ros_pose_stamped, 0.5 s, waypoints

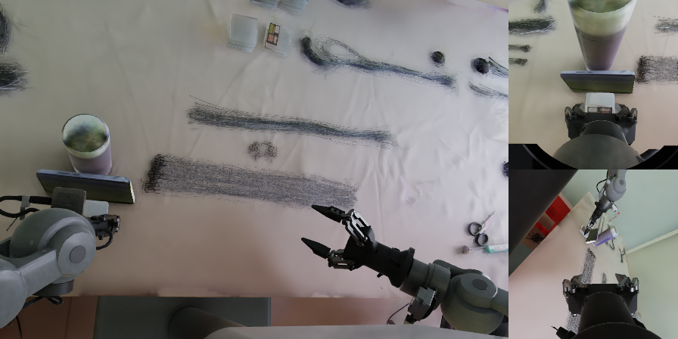R 241 -114 167, 45 77 -45, 60 12 79, 89. L 253 297 15, 31 0 -95, -1 -100 0, 86. Camera 133 218 850, 27 -29 -92, 1 -95 31
right_pose: {position: {x: 0.2407, y: -0.1142, z: 0.1670}, orientation: {x: 0.410, y: 0.748, z: 0.522, w: 0.015}}
right_gripper: {position: 0.0890}
left_pose: {position: {x: 0.2526, y: 0.2971, z: 0.0149}, orientation: {x: 0.987, y: -0.003, z: 0.158, w: 0.002}}
left_gripper: {position: 0.0857}

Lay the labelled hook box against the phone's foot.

right_pose: {position: {x: 0.2406, y: -0.1138, z: 0.1675}, orientation: {x: 0.412, y: 0.748, z: 0.520, w: 0.015}}
right_gripper: {position: 0.0894}
left_pose: {position: {x: 0.2399, y: 0.2964, z: 0.0485}, orientation: {x: 0.988, y: -0.011, z: 0.157, w: 0.004}}
left_gripper: {position: 0.0894}
